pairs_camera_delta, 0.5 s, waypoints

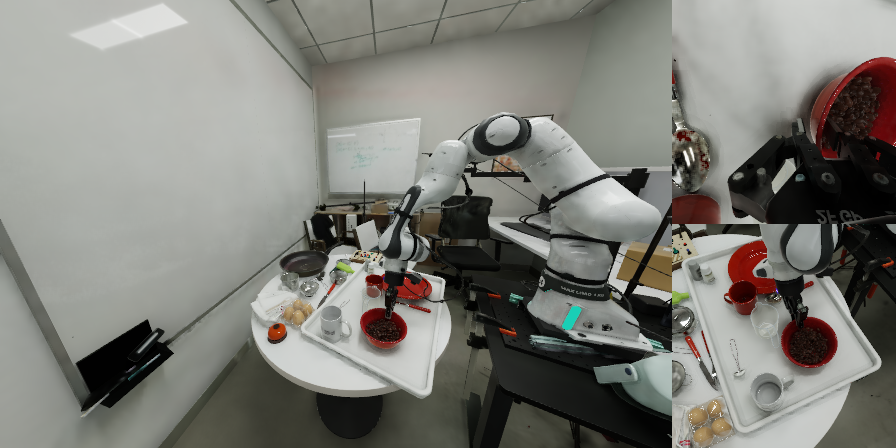R 207 352 737, -17 98 -11, -46 -18 -87, 30. Camera 585, -3 -97 -26

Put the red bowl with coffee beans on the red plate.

position x=-2 y=+1 z=+1 rotation rx=+0.1 ry=-0.2 rz=+0.1 grip=+1
